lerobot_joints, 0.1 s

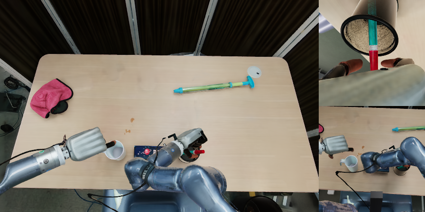R joints 99 -119 22 -56 55 100 -102, 331 -164 121, -38 -41 -83, 89 -42 -20, 32, tips -5 96 116, -16 124 142, -20 84 86, -32 86 70, -46 89 58. L joints -63 -53 26 -107 100 63 20, 314 204 215, 0 0 -100, 42 -91 0, 96, tips 4 71 137, 15 152 141, 21 81 89, 33 83 70, 50 84 62. Camera 217 -14 892, 36 2 -93, 5 -100 0
{"right_j1.pos": 98.9, "right_j2.pos": -118.6, "right_j3.pos": 22.3, "right_j4.pos": -56.1, "right_j5.pos": 55.0, "right_j6.pos": 100.3, "right_j7.pos": -101.6, "right_grip.pos": 31, "right_thumb_x.pos": -5.1, "right_thumb_y.pos": 95.9, "right_thumb_z.pos": 116.4, "right_index_x.pos": -15.9, "right_index_y.pos": 124.3, "right_index_z.pos": 142.1, "right_middle_x.pos": -19.5, "right_middle_y.pos": 84.2, "right_middle_z.pos": 86.3, "right_ring_x.pos": -32.2, "right_ring_y.pos": 85.9, "right_ring_z.pos": 70.5, "right_little_x.pos": -46.4, "right_little_y.pos": 88.8, "right_little_z.pos": 58.0, "left_j1.pos": -62.7, "left_j2.pos": -53.3, "left_j3.pos": 25.7, "left_j4.pos": -106.5, "left_j5.pos": 99.9, "left_j6.pos": 62.9, "left_j7.pos": 20.1, "left_grip.pos": 91, "left_thumb_x.pos": 3.8, "left_thumb_y.pos": 70.7, "left_thumb_z.pos": 136.7, "left_index_x.pos": 14.9, "left_index_y.pos": 152.3, "left_index_z.pos": 140.7, "left_middle_x.pos": 21.4, "left_middle_y.pos": 81.0, "left_middle_z.pos": 89.3, "left_ring_x.pos": 33.2, "left_ring_y.pos": 83.3, "left_ring_z.pos": 69.6, "left_little_x.pos": 50.1, "left_little_y.pos": 83.7, "left_little_z.pos": 62.4}

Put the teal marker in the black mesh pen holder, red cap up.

{"right_j1.pos": 98.8, "right_j2.pos": -118.4, "right_j3.pos": 22.5, "right_j4.pos": -55.8, "right_j5.pos": 55.1, "right_j6.pos": 100.3, "right_j7.pos": -101.9, "right_grip.pos": 39, "right_thumb_x.pos": -5.1, "right_thumb_y.pos": 95.9, "right_thumb_z.pos": 116.4, "right_index_x.pos": -15.9, "right_index_y.pos": 124.3, "right_index_z.pos": 142.1, "right_middle_x.pos": -19.5, "right_middle_y.pos": 84.2, "right_middle_z.pos": 86.3, "right_ring_x.pos": -32.2, "right_ring_y.pos": 85.9, "right_ring_z.pos": 70.5, "right_little_x.pos": -46.4, "right_little_y.pos": 88.8, "right_little_z.pos": 58.0, "left_j1.pos": -62.7, "left_j2.pos": -53.3, "left_j3.pos": 25.7, "left_j4.pos": -106.5, "left_j5.pos": 99.9, "left_j6.pos": 62.9, "left_j7.pos": 20.1, "left_grip.pos": 96, "left_thumb_x.pos": 3.8, "left_thumb_y.pos": 71.1, "left_thumb_z.pos": 136.5, "left_index_x.pos": 15.0, "left_index_y.pos": 151.7, "left_index_z.pos": 140.8, "left_middle_x.pos": 21.4, "left_middle_y.pos": 81.0, "left_middle_z.pos": 89.3, "left_ring_x.pos": 33.2, "left_ring_y.pos": 83.3, "left_ring_z.pos": 69.6, "left_little_x.pos": 50.1, "left_little_y.pos": 83.7, "left_little_z.pos": 62.4}
